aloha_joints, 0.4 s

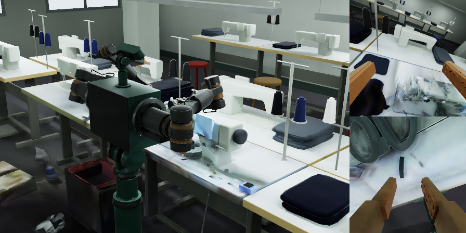R joints 0 115 -16 -63 -82 -76 -69, 384 29 45, -1 0 -100, -42 -91 1, 27. L joints -158 -114 107 -153 47 150 7, 414 412 451, 94 -2 -34, 9 -95 30, 72. Camera -1000 -1555 982, 61 72 -33, 77 -64 0
[-2.762, -1.982, 1.869, -2.673, 0.819, 2.610, 0.120, 1.00, 0.000, 2.003, -0.279, -1.094, -1.432, -1.327, -1.205, 0.37]

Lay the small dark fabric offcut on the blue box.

[-2.762, -1.982, 1.869, -2.673, 0.819, 2.610, 0.120, 1.00, -0.021, 2.022, -0.267, -1.050, -1.458, -1.340, -1.187, 0.36]
